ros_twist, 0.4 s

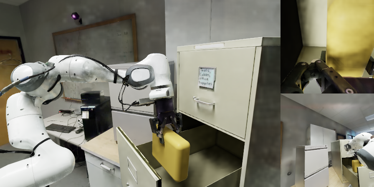R 357 -340 405, -17 -22 -96, 86 -51 -3, 61. Camera -165 -571 738, 80 55 -24, 56 -83 -5

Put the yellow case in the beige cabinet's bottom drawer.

twist: {linear: {x: 0.000, y: 0.000, z: -0.122}, angular: {x: -0.01, y: 0.01, z: 0.00}}
gripper: {position: 0.021}
